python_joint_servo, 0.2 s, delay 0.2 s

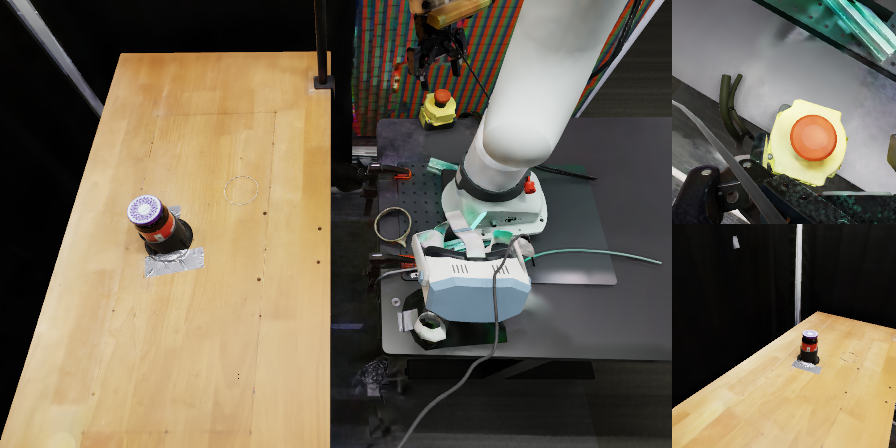R joints -20 4 -49 -149 -5 120 -13, 69 -281 109, -30 43 -85, 82 57 0, 87. Camera 266 491 865, 3 -45 -89, -100 -6 0
arm.servo_j([-0.357, 0.067, -0.862, -2.605, -0.083, 2.102, -0.222])
arm.gripper.move(0.087)

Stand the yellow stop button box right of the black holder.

arm.servo_j([-0.362, 0.139, -0.855, -2.566, -0.017, 2.104, -0.263])
